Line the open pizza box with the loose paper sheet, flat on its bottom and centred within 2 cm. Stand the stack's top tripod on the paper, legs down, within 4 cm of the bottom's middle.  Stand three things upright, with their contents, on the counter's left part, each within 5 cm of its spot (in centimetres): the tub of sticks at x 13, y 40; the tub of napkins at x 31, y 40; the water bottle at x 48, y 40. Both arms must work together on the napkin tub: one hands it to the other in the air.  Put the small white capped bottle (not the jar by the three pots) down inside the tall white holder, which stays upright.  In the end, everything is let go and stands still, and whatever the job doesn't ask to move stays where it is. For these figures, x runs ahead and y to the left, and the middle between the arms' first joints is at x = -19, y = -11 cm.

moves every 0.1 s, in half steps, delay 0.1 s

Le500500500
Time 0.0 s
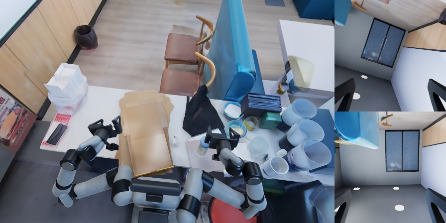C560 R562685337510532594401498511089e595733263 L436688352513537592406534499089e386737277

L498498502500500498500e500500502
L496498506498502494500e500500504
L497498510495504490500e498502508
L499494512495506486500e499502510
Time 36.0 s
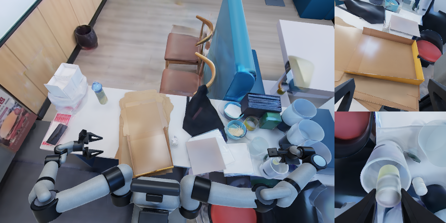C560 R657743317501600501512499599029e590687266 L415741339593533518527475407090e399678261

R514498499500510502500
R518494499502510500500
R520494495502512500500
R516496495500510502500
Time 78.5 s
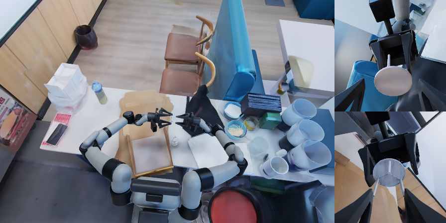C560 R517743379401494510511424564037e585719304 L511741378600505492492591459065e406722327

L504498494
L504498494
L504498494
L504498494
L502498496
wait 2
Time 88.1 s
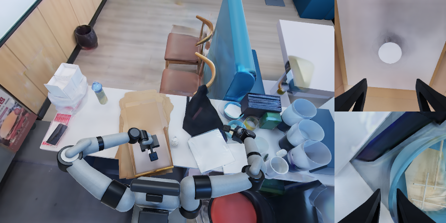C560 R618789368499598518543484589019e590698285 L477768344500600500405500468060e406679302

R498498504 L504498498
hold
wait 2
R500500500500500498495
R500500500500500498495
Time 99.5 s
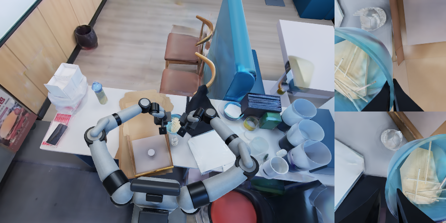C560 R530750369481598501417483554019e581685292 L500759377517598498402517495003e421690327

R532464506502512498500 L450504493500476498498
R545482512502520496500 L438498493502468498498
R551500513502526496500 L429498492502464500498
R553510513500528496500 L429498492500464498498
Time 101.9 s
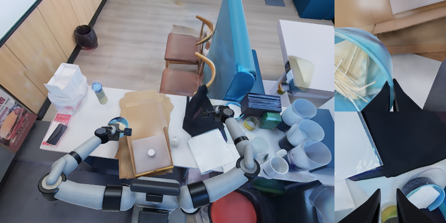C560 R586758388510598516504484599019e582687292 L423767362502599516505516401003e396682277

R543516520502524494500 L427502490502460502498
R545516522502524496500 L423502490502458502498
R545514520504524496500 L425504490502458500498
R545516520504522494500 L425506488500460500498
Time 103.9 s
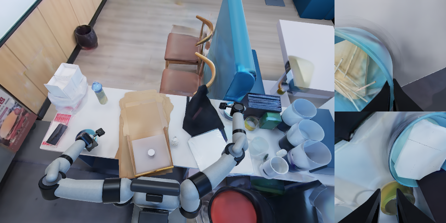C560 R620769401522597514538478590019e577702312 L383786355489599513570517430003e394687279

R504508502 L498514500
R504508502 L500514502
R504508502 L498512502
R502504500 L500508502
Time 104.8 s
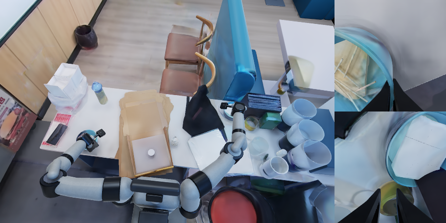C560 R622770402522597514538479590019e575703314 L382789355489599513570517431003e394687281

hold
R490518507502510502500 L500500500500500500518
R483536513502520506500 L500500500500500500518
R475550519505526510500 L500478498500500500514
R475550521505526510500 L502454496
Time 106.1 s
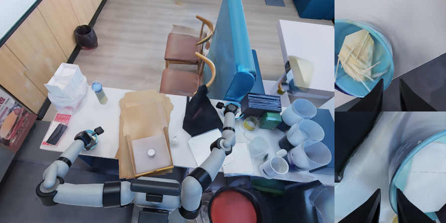C560 R617786406517598512558481579019e568713323 L383777353490599513570516430019e395685274

R502512504 L500480498
R502512504 L502480498
R504512504 L502478500
R504512502 L500480500
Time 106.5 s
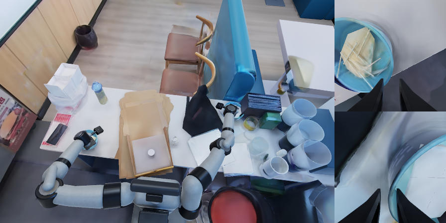C560 R617788407517598512558480579019e568715324 L384775353490599512570516430019e395685272

R500510500 L500484500
R500506500 L500490500
L500494500
L500492500
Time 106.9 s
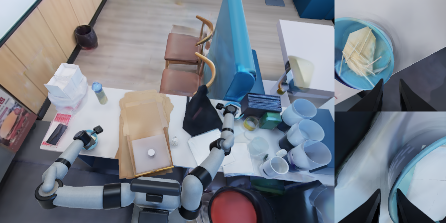C560 R617789407517598512558480579019e568716324 L384774353490599512570516430019e395684272

L500492500
L500494500
L500494500
hold
hold
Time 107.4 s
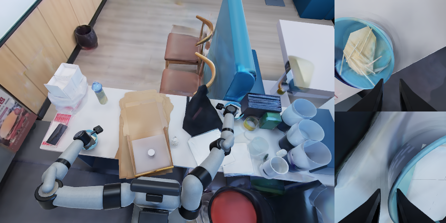C560 R618789407517598512558480579019e568716324 L384773353490599513570516430019e395684271

hold
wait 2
R498500500500500500495
R500500500500500500495
R500498502500500500494
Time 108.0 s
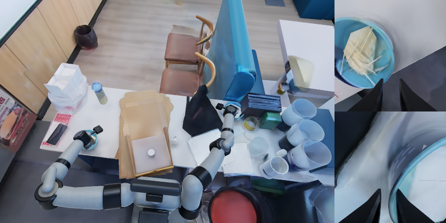C560 R617790407517598512558480579014e568716324 L384773353490599513570516430019e395684271

R502498502500500498495
R500498500498500498495
R498500498498500500495
R500502498500500500495
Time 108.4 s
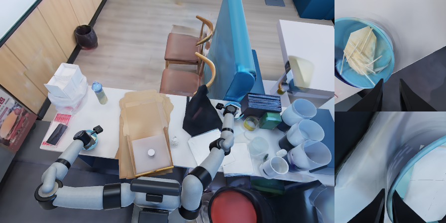C560 R617789408518598513557479579005e568716324 L384773353490599513570516430019e395684271

R500500498500502500495
hold
hold
hold
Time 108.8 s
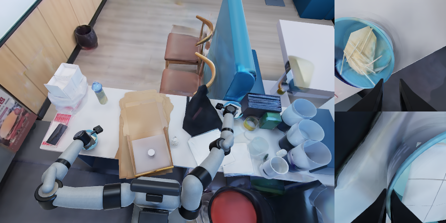C560 R617789407517598512558480579004e568716324 L384773353490599513570516430019e395684271

R502500500500500500507
hold
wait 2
R496486502500498500490 L510496503500506500507
R492472504500496500496 L519492509500512500507
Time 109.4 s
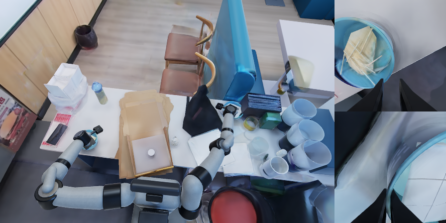C560 R617789407517598512557480579004e568715324 L384772353490599513569516430022e395684271

R485448511502492500496 L531488514500522500505
R485424515504490500496 L539484518500530500500
R481414517506488500496 L545482518500532498500
R477416519504486498496 L543482518502534500500
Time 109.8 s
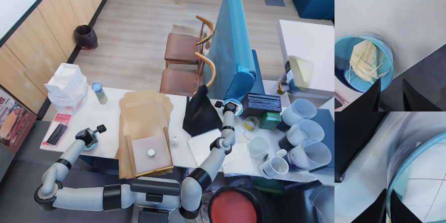C560 R614779409517597514552479582004e568709322 L390768356492599515556517419026e395684270

R465428512502482500496 L543484518502534500500
R452438507500476500496 L545486516500534500500
R440450501500470502496 L541486516498534500500
R438456499500468500496 L541486516500536500500
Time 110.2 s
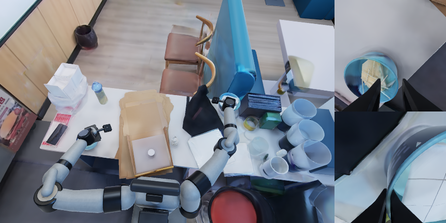C560 R604768411515597517538478590004e570702318 L398765360495598517536518408026e395684269

R436464496498466500496 L541486516500536500500
R434466496498466502496 L541486516500534500500
R432468494498466502496 L541486516500534500500
R431472492498466500496 L539484516500534502500
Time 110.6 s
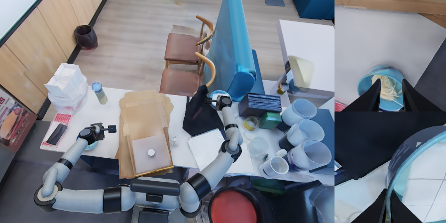C560 R591762411511598519516479597004e573697313 L405763362500599517513517402026e396683270

R429476488498464500496 L537482518500534502500
R427480486498464502496 L537484516500534500500
R429482484498462502496 L533486516500534500500
R431484484500462500496 L529486514500534502500
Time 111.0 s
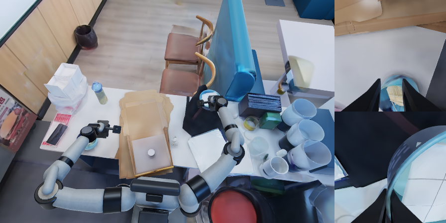C560 R576759408506598520490481598004e574693309 L413759365504598517490518402026e396683272

R431486482500462500496 L531488514500534502500
R429488484500462500496 L533488514500534500500
R431488486502460500496 L531488516500534500500
R429488486502458500496e506500494 L531490514498534502500
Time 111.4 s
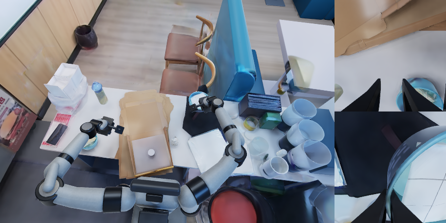C560 R562758405500598519465482592004e575692307 L419755368508598518466519408026e396682275

R433488486502458500496 L533492512498532502500
R433488486500460500496 L535492514498532500500
R437494481500460498496 L533492514498534500500
R431490484500458498496 L531492514498534502500
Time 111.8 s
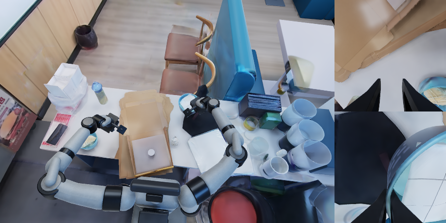C560 R550757401495598519441482579004e575692307 L426751371511598516446519418026e397681280

R423490486500458500496 L533492512498534502500
R423490486500458500496 L535492514498534500500
R427492484500458498496 L535492514498534500500
R427490484500458498496 L535492514498534502500
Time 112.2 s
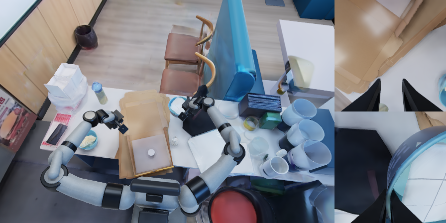C560 R535755399490598516421482559004e572692310 L433748374514598513428519433026e398680286

R425492484500456500496 L535492514498534502500
R425494484500456500496 L537492514498534500500
R429494484500458498496 L537492514498532500500
R431494484500460498496 L539492514498534500500
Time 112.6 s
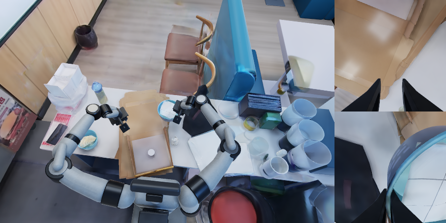C560 R521754395485598512407482532004e568693315 L440745377516598510414519452026e400681294

R427494484500460498496 L541490516498534500500
R425494484500460498496 L541490516498534502500
R431494486500462498496 L539492514498532502500
R441494487500468500496 L535494512498526500500
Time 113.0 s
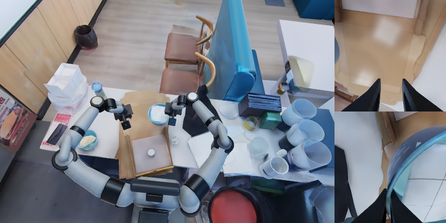C560 R506753392483598508402483506004e563695320 L448741381516598507405518473026e403681302

R455496490500476500496 L527498511498520500500
R476500495500486498496 L516502505498512500500
R480498497500490498496 L516502503498512498500
R480498497502488498496 L514500505498512498500
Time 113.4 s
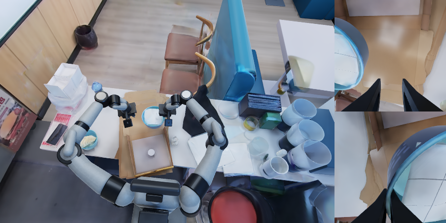C560 R500753390483598505402483495004e558697324 L451740382517598505403517483026e406682308

R478496495502488500496 L514500505498510500500
R480496495500490500496 L514502503498510500500
R486496499500492500496 L512500501498508498500
R486496499500492500496 L510500503498506498500
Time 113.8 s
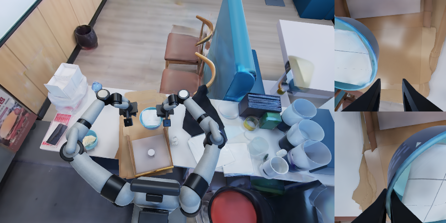C560 R496752389482598504402483489004e556697325 L453739383516599505402517489026e407683310

R486496497500492500496 L510502501498506498500
R486498497500492500496 L512502501498508498500
R488498497500492500496 L510502501496508498500
R492498498 L508502502
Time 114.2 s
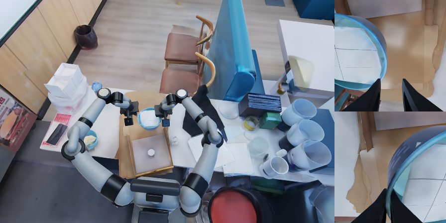C560 R494752389482598503403483484004e554697326 L455738384516599503402517493026e408683312

L506504500
L504504498
L502504498
L502504498
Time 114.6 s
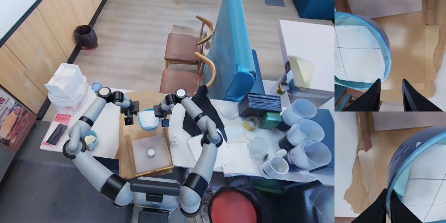C560 R493752389482598503403483483004e554698326 L455738384517599503402517494026e408683313

L502504500
hold
hold
hold
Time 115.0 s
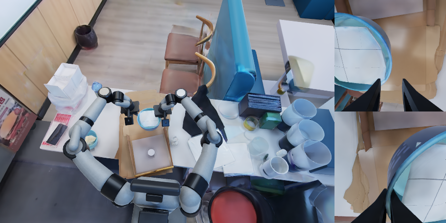C560 R493752389482598503403483483004e554698326 L455738384517598502402517494026e408683313

hold
L504516492500488500488
L507532486498476500488
L507540484500478502494
L502534494502484502500
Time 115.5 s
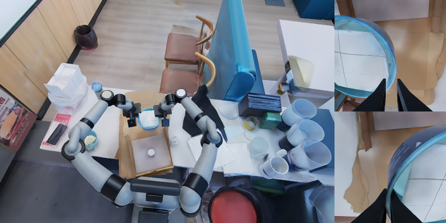C560 R493752389482598503403483483004e554698326 L457744382517599502403517483013e407683311

L506522498502488500500
L502512498502494500500
L500512500
L502514502
